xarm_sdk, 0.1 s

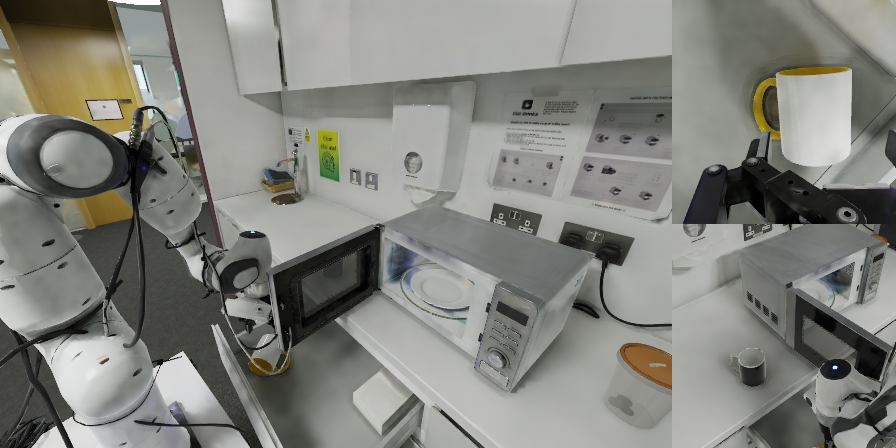R 336 66 -67, -6 -1 -100, -50 87 2, 88. Camera 44 -541 593, 66 63 -42, 68 -73 -3
arm.set_servo_cartesian([336.2, 66.2, -67.0, 178.8, -3.6, -149.9])
arm.set_gripper_position(850)

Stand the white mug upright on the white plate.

arm.set_servo_cartesian([331.7, 67.5, -78.5, 179.0, -2.0, -147.4])
arm.set_gripper_position(847)
